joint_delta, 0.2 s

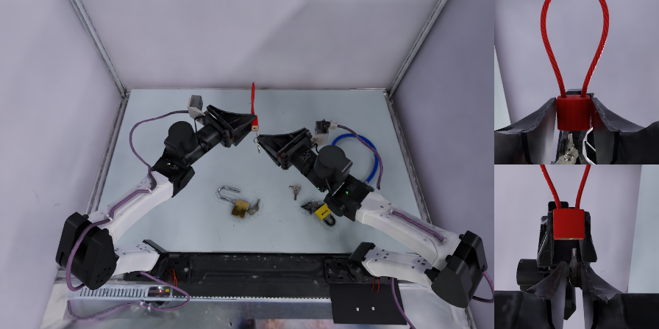R joints 48 61 46 15 8 82, 257 -9 342, 77 63 1, 10 -11 -99, 14. L joints -31 71 49 27 16 -86, 309 27 351, 68 -73 9, -13 0 99, 32. Camera -186 26 966, 51 1 -86, 1 -100 0

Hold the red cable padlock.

R503500501505505499486 L500500500500500500468
